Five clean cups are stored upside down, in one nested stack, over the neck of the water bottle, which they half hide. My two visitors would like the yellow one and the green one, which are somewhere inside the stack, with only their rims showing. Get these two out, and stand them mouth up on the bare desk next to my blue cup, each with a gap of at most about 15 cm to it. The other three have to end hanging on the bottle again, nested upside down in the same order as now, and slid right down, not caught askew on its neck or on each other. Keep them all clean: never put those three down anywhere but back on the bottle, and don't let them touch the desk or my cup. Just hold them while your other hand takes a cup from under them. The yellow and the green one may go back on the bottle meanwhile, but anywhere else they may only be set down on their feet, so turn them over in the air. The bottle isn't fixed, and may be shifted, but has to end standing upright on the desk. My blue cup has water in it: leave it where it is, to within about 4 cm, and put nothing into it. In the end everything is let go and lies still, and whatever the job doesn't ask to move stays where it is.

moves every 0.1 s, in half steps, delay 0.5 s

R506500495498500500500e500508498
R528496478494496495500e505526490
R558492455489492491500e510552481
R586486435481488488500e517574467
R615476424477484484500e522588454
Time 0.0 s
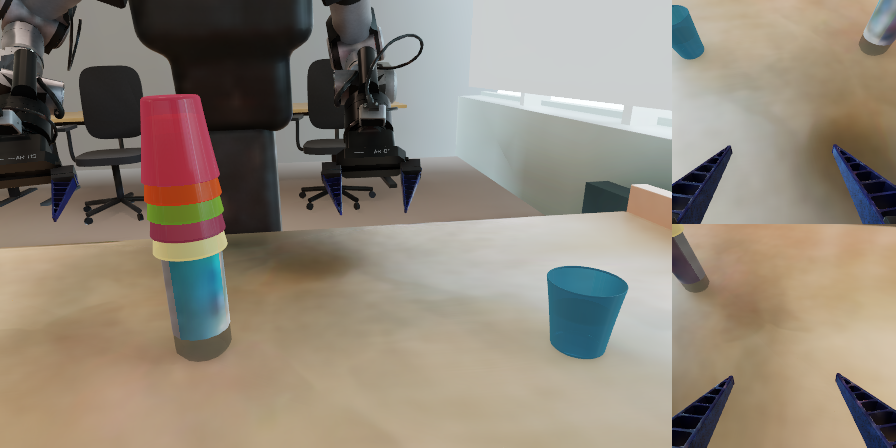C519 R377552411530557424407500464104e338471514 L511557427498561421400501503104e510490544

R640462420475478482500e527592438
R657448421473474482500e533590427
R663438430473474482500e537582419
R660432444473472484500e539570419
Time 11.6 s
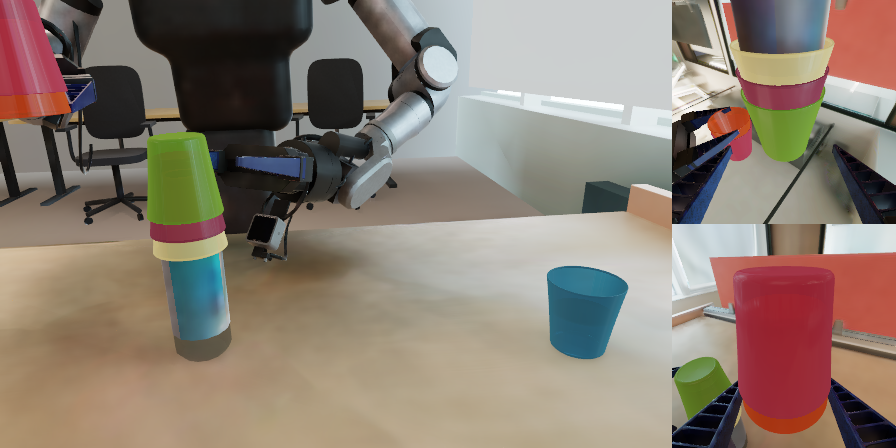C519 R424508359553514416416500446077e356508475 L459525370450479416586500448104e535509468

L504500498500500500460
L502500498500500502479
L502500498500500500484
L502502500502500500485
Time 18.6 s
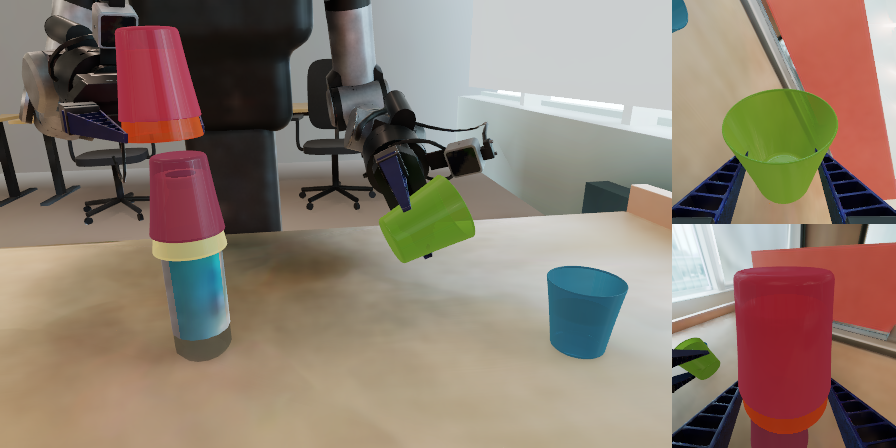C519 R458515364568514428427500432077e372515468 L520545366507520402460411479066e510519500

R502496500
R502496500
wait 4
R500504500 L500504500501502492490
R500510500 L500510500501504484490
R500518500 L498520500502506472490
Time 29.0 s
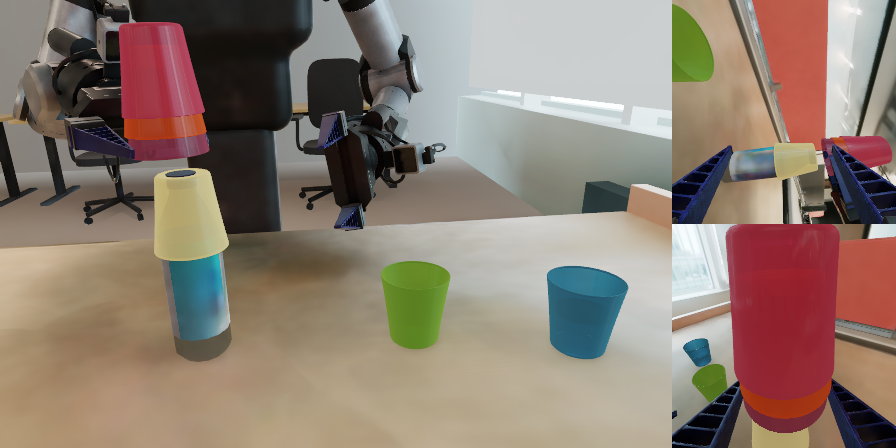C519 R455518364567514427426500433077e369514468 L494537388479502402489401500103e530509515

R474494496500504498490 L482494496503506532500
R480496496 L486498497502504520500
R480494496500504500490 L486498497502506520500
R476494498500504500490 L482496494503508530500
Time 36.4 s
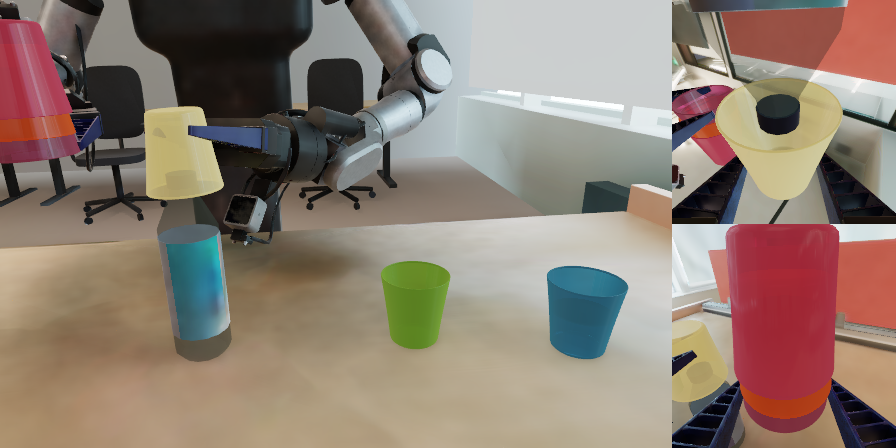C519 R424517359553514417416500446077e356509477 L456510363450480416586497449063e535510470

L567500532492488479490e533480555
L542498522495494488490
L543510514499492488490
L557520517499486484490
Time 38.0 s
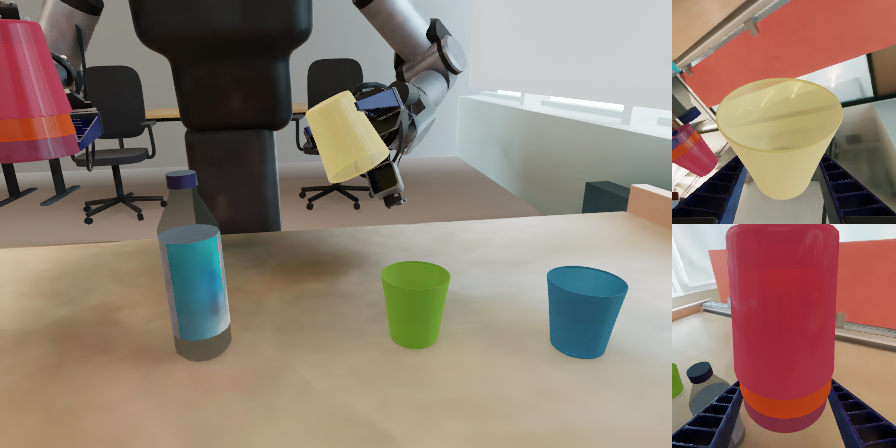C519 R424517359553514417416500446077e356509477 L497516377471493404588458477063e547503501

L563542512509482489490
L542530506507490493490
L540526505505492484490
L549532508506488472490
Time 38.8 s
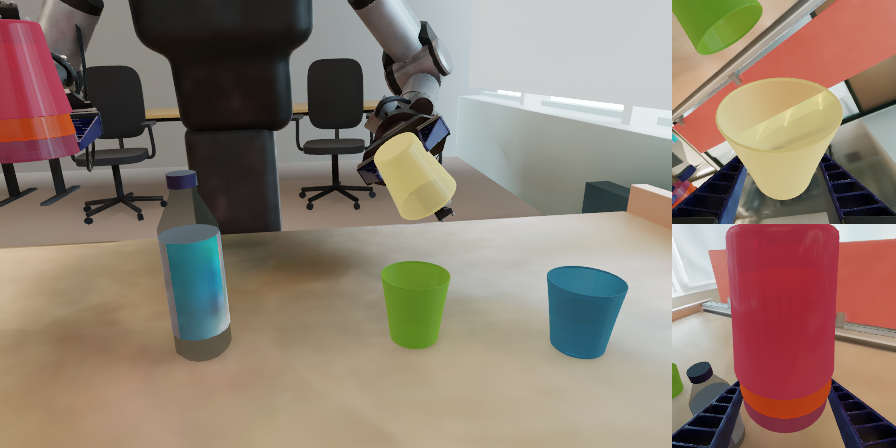C519 R424517359553514417416500446077e356509477 L518530381491506401581443489063e541504511

L526518504505498462490
L528514504503498460490
L526516504503498462490
L526518504505498462490
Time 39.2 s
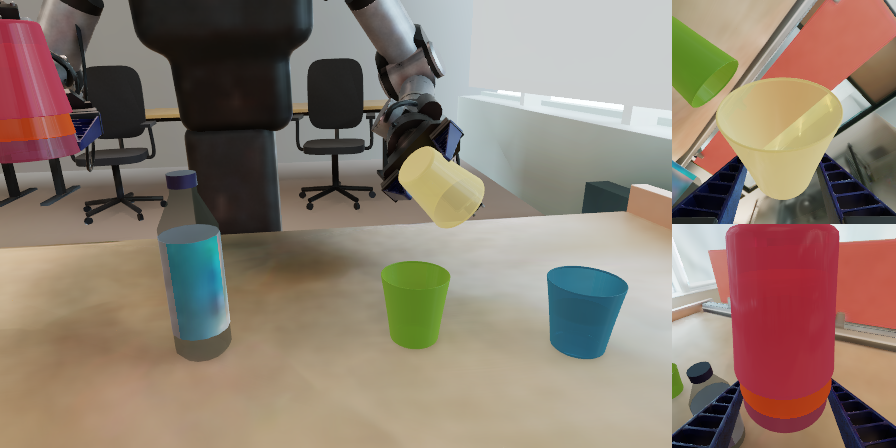C519 R424517359553514417416500446077e356509477 L526535382498509400563423491063e538505514

L526516504507498462490
L526516506507498462490
L526514504505498462490
L526516504505500462490
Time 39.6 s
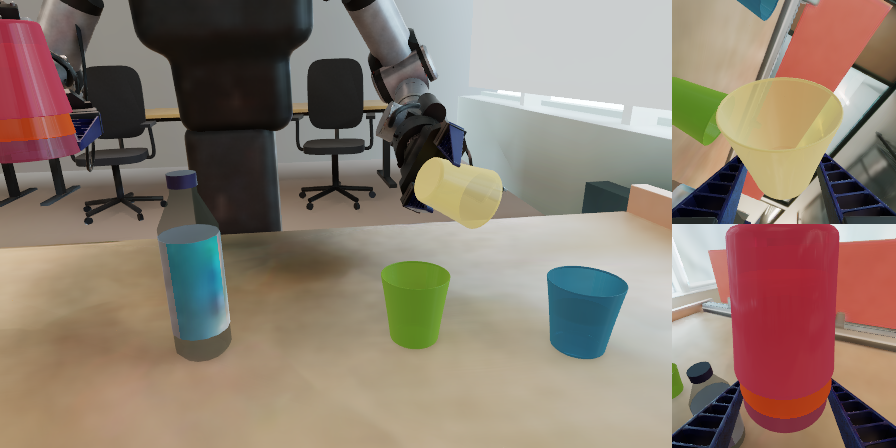C519 R424517359553514417416500446077e356509477 L531538383502512401538408489063e534506515

L526516504507500462490
L524516504507500462490
L514508503504500478490
L514508503506500482490
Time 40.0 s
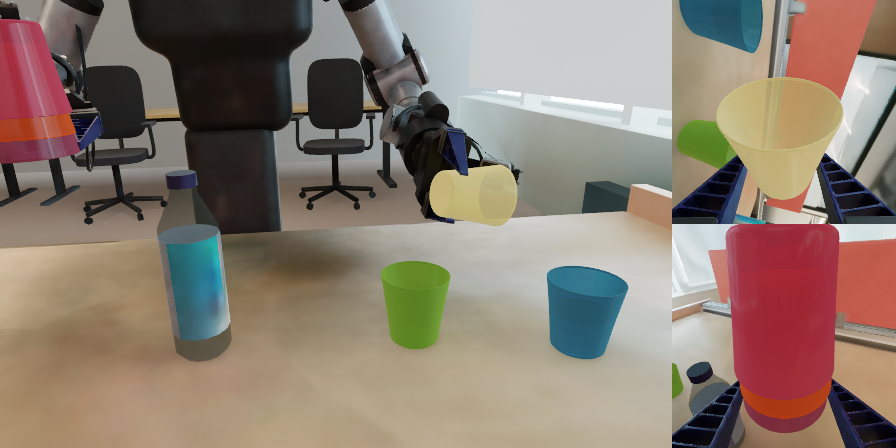C519 R424517359553514417416500446077e356509477 L536541384507516401511402485063e531508516

L516510503506500478490
L514508503504500480490
L510506503503500486490
L508506501503500488490
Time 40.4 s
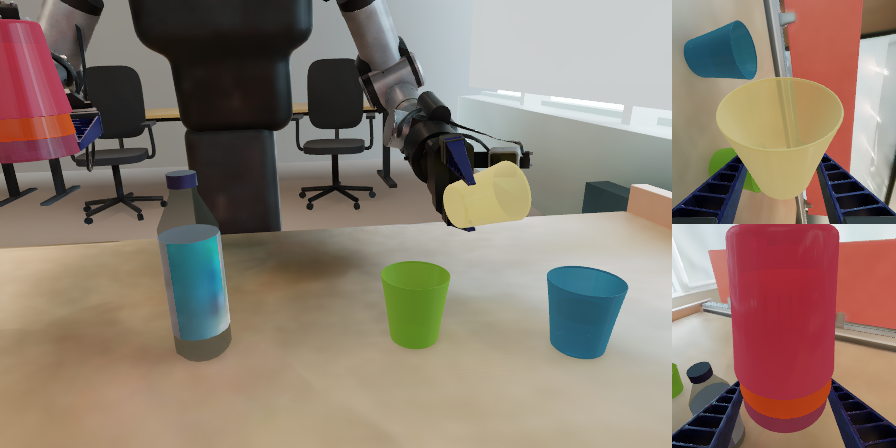C519 R424517359553514417416500446077e356509477 L540544384511518402487403481063e528509516

L510506501503500486490
L510506501503500486490
L510504501503500486490
L508504501503500488490
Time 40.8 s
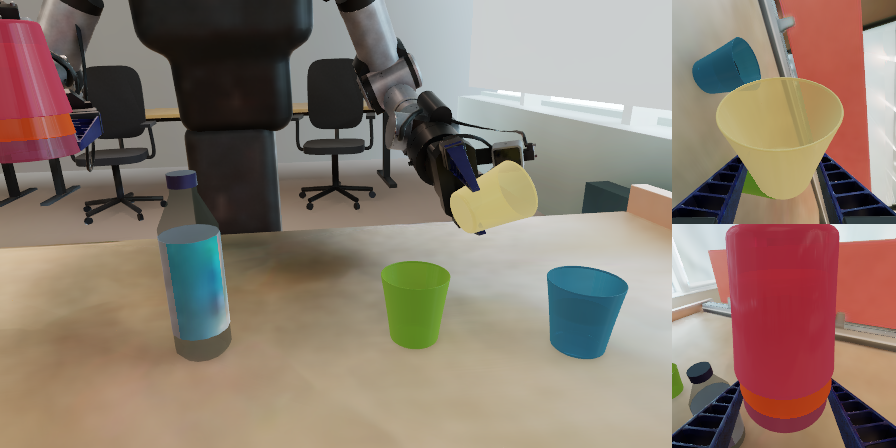C519 R424517359553514417416500446077e356509477 L542546385513519403474406478063e527509516

L504502500
hold
hold
hold
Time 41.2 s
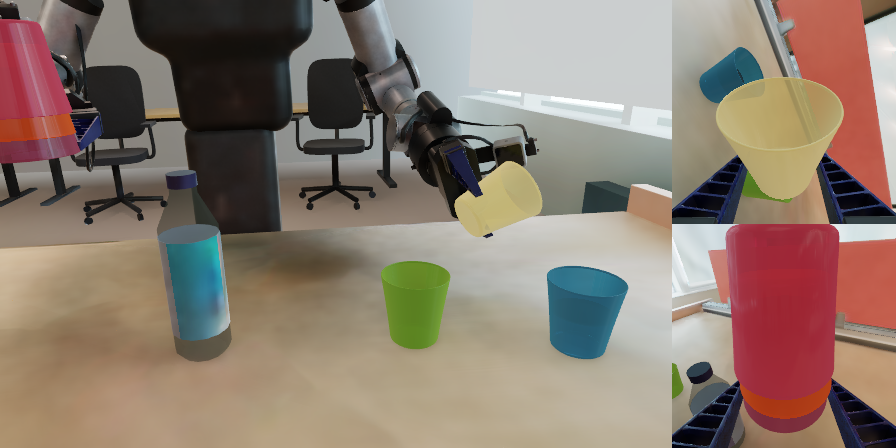C519 R424517359553514417416500446077e356509477 L544547385514520403465410476063e526510516

R540506503502496498490e521512492
R631516513502480498490e557530463
R712516531500466498490e585538441
R686506534500470500490e575526448
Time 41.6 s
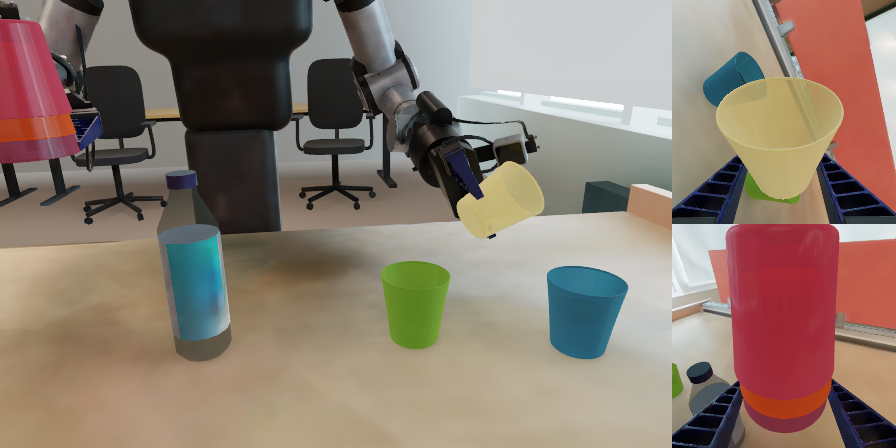C519 R424517359553514417416500446077e358509476 L545547385515521403463411475063e526510516

R591502520500484500490e536510475
R518504504
R498506500
hold
hold
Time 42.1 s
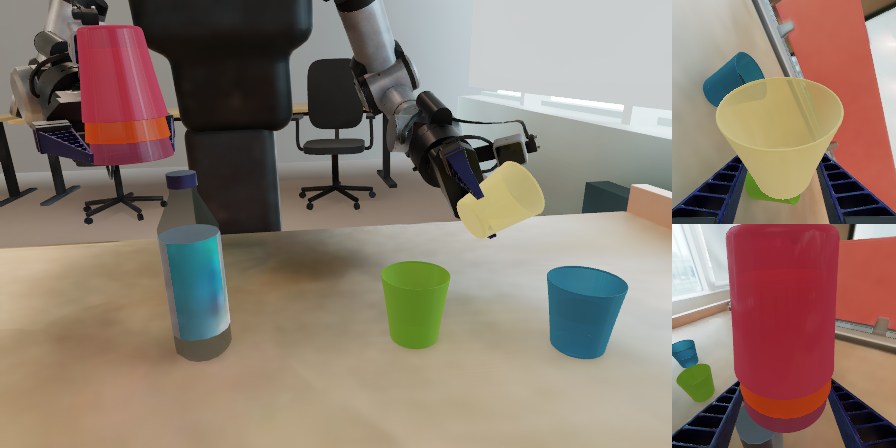C519 R456518364567513427426501432077e367514470 L545547385515521403462411475063e526510516

hold
R500508500 L500506500501502492490
R500514500 L500510500503504484490
R500522502 L498520500504506474490
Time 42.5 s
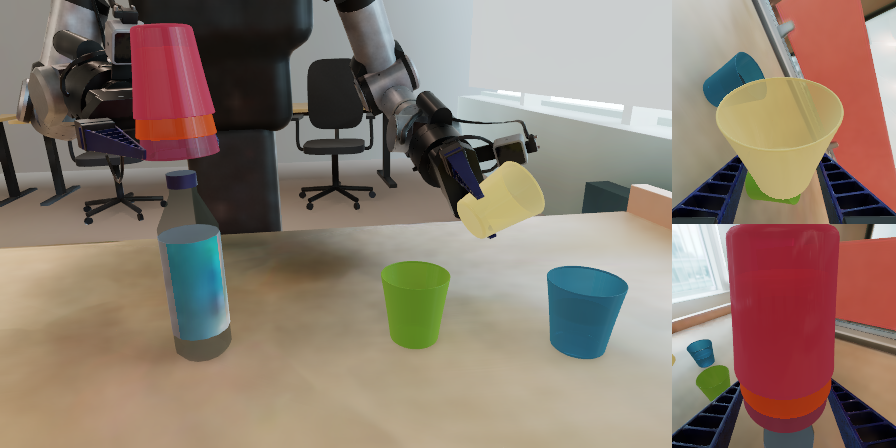C519 R459518364568513428428500431077e371515467 L545547385515521403462411475063e526510516

R500528502 L500524498505508466490
R500532502 L498530500505508464490
R502532502 L498528500505508462490
R502532502 L498528500507508464490
R500532502 L498526498505508464490
R500532502 L498526498505508462490
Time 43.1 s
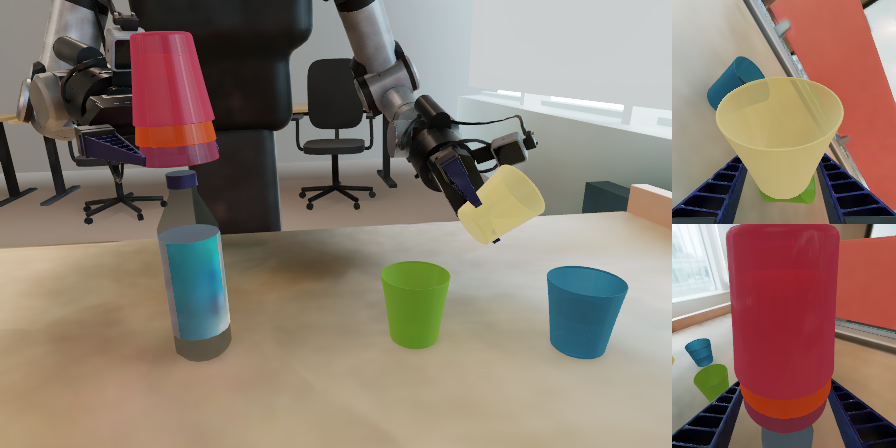C519 R459521364568513428427500431077e370515467 L545551385515521403445420474063e526511515

R502532502 L498530500505508462490
R502530502 L500528500505508464490
R502530502 L502528500507508464490
R502530502 L500526500505508462490
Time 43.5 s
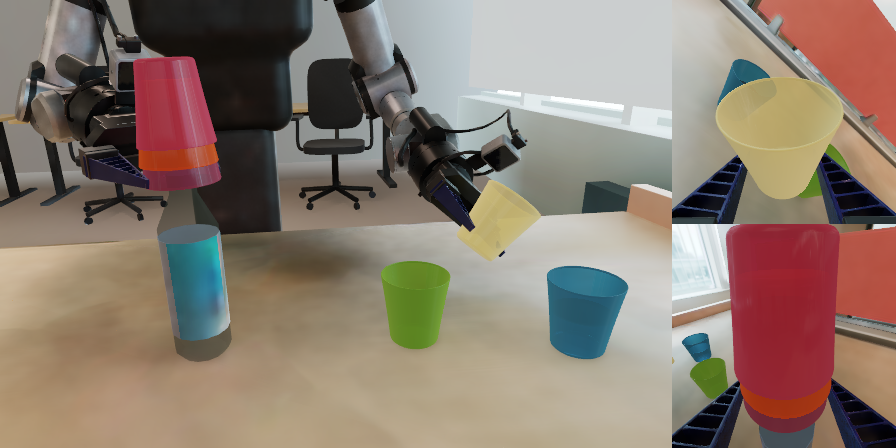C519 R458527364568513428427500431077e370515468 L545556385515520403424440475063e524512513

R502530502 L500526500505508464490
R502528500 L500528500505508464490
R502530500 L502526498505508464490
R502530502500500502490 L500528500504504474490
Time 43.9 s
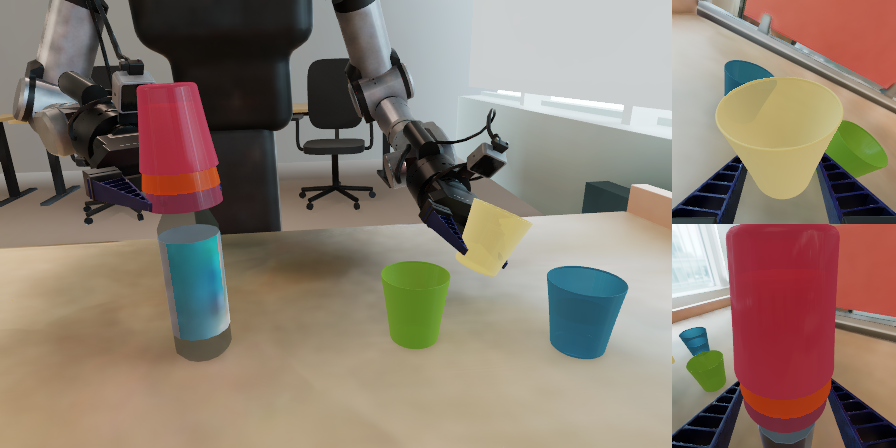C519 R458533364568513428427500431077e369514467 L545562385515521403409465478063e522514510

R502530502 L502528500501502484490
R504526502 L500524500501502492490
R504524500 L502518500
R502514500500500500527 L500508500500500500537
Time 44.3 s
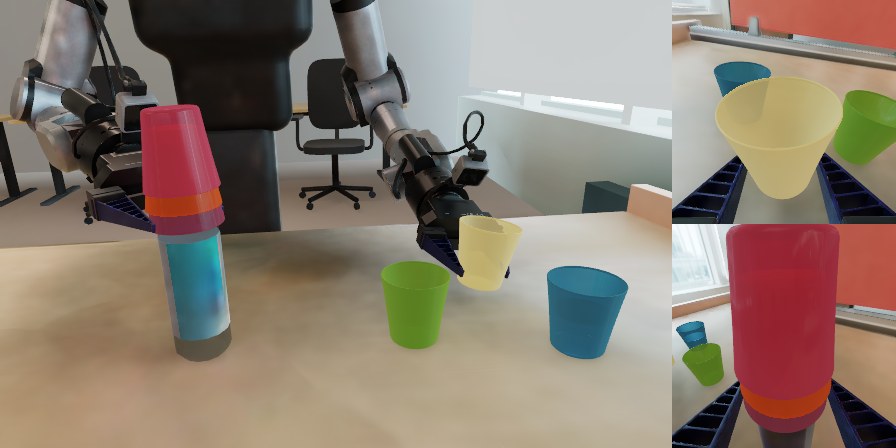C519 R458538364568513428427501431077e369514466 L545568385515521403402493484063e519515507

R502504502500500500527 L500502500500500502537
R502502502502500500521 L500498500500500500527e510498501
L500498500500500500507
hold
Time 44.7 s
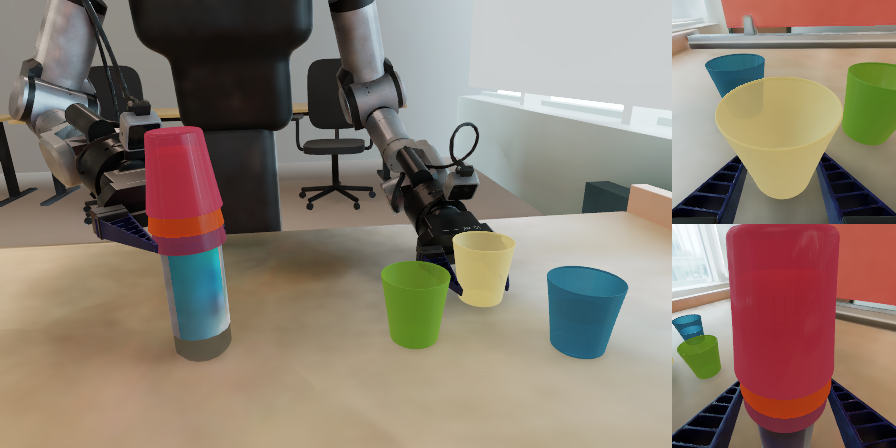C519 R458544364568514428427500431077e369514465 L545573385515521403401500485063e517517505

hold
hold
R497498506 L499496506
R493494509 L499492510
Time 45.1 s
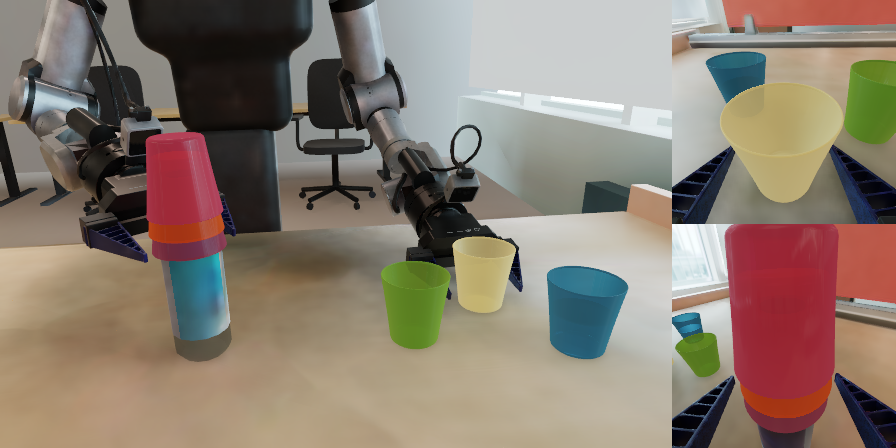C519 R458544364568514428427500432102e369514465 L545573385515521403401500485098e518517504

R487490513 L497488516
R483488515 L496484520
R487492509 L497490514
R485490509 L497490516
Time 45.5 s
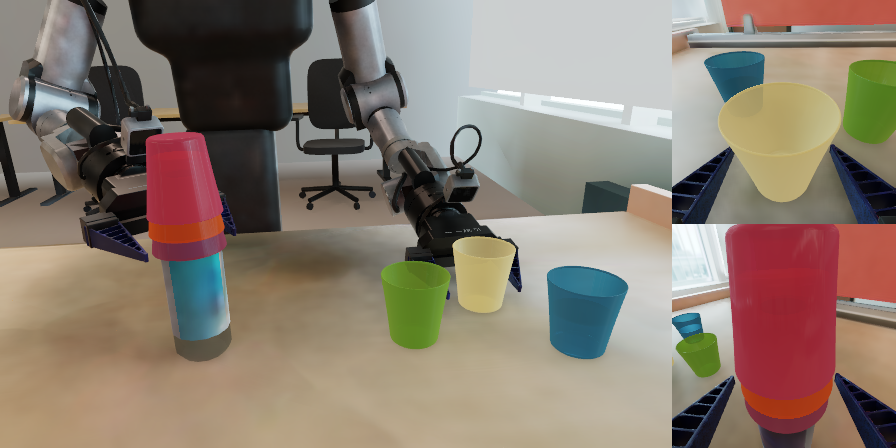C519 R458544365568514428427500431102e369514466 L545572385515521403401500485098e518516505

R483488515 L496484520
R487492511 L499490514
R489492511 L497488514
R483488515 L494484518
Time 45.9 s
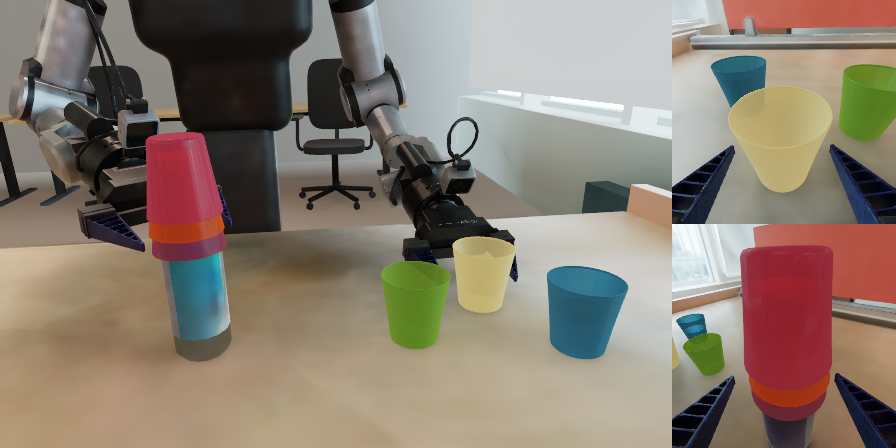C519 R456542367568514428427500431102e367514469 L545570389515521403401500485098e518515509

R487492511 L497492516
R487490511 L497490514
R485488515 L496484518
R487492509 L497490514
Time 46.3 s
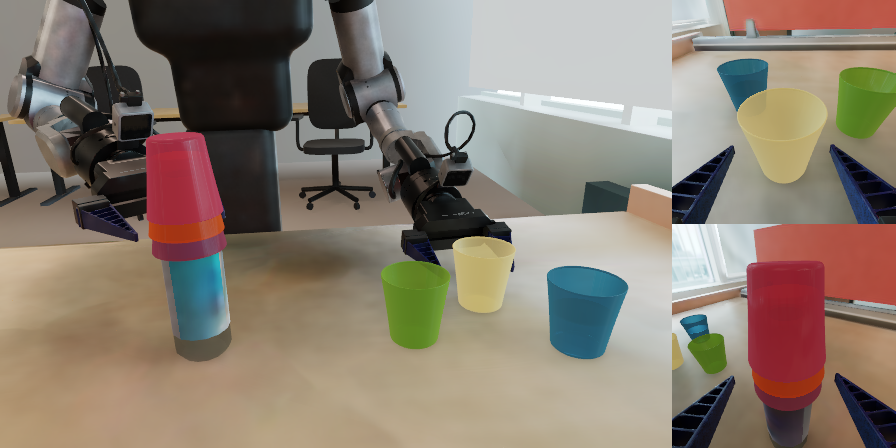C519 R454540370568514428427500431102e365513472 L544567391515520403401500485098e517514513

R487492511 L497490514
R483488515 L494484520
R487492511 L497490516
R494496505 L497494508500500500505
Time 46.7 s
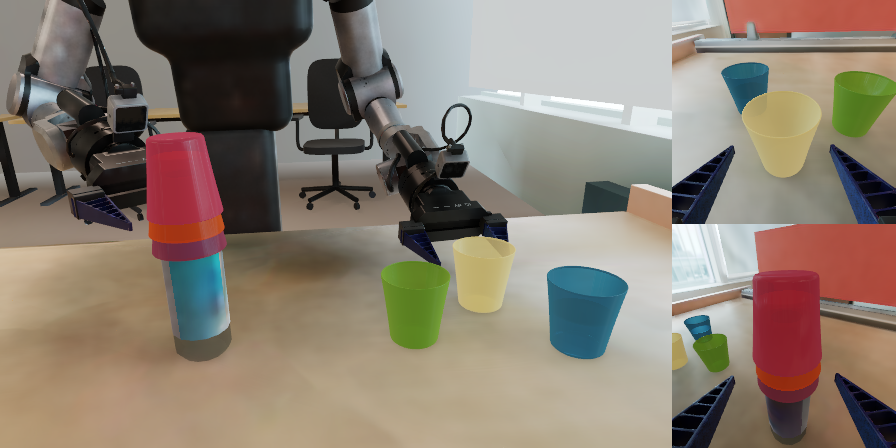C519 R452538372568514428427500431102e363512474 L544565395515521403401500485098e517513516

R494496503 L497494506500500502505
R492496503 L497496508e511492509
R494496505 L497496508
R496500504 L496498504
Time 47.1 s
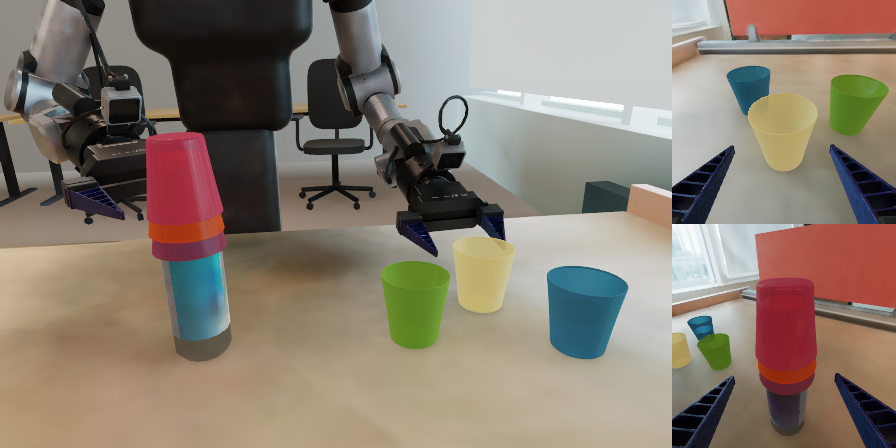C519 R449536375568514428427500431102e360511477 L543563398515521403401500485098e517511520

hold
hold
hold
hold
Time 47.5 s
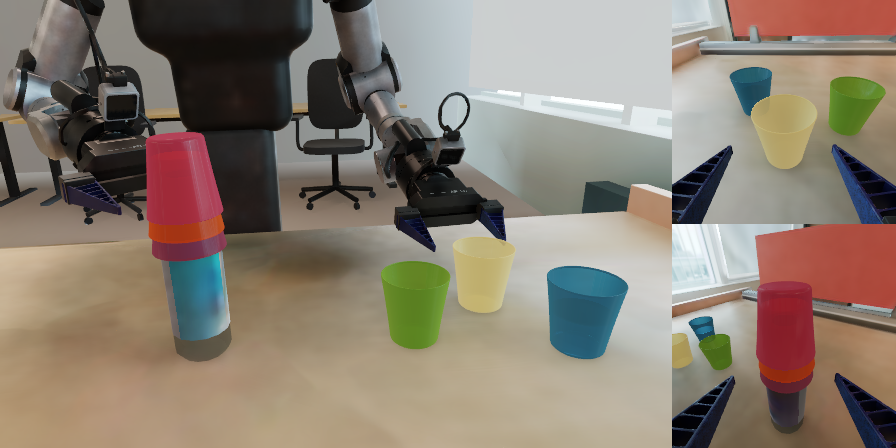C519 R448535376568514428427500431102e359510478 L543561400515521403401500484103e517510522

hold
hold
hold
hold
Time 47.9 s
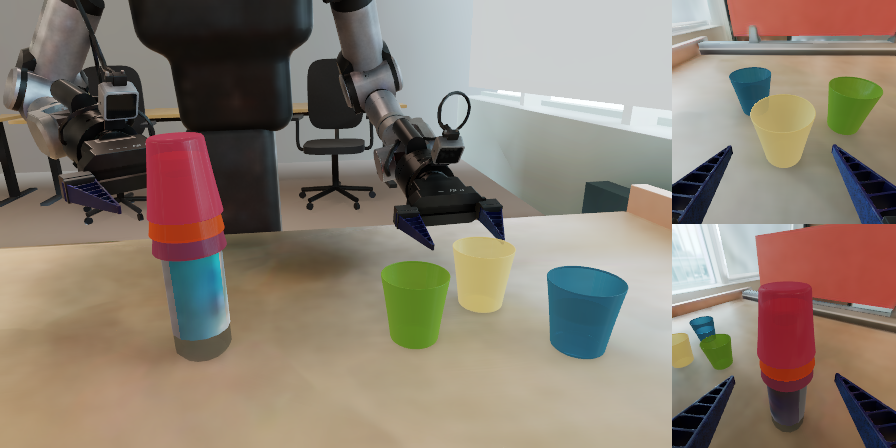C519 R448535376568514428427500431102e359510478 L543561400515521403401500484103e518509522

hold
hold
hold
hold
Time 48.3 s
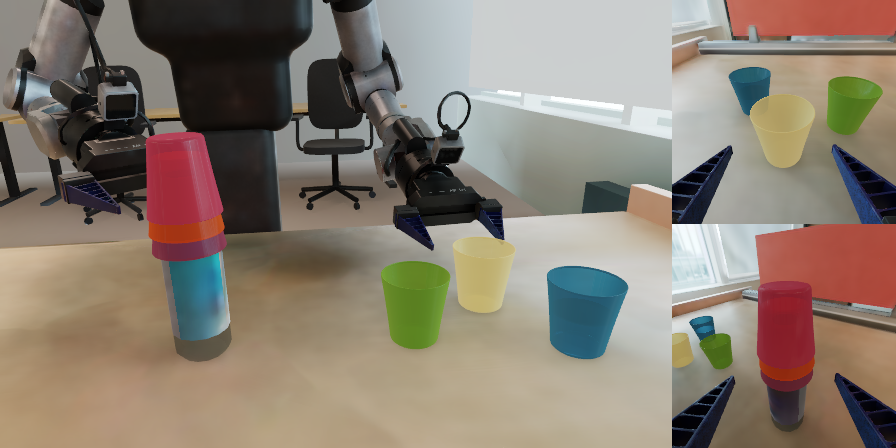C519 R448535376568514428427500431102e359510478 L543561400515521403401500485103e518509522

hold
hold
hold
hold
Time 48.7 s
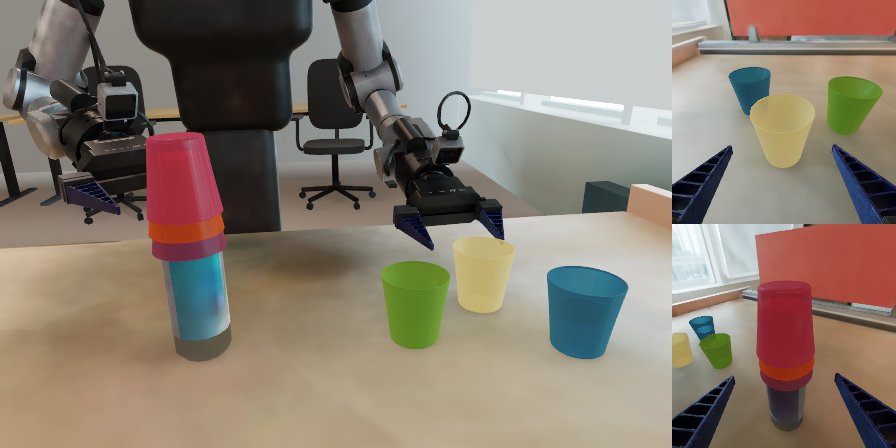C519 R448535376568514428427500431102e359510478 L543561400515521403401500485103e518509522

done
